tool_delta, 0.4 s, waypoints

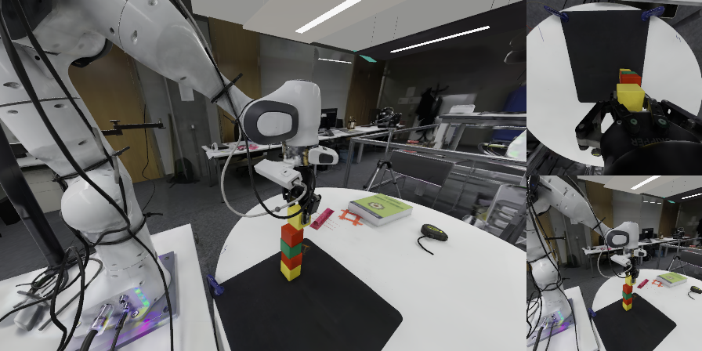R 92 292 407, 2 100 -1, -52 1 85, 50. Camera 540, -1 37 93, 100 3 0

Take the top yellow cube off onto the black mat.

R481441489499501499460
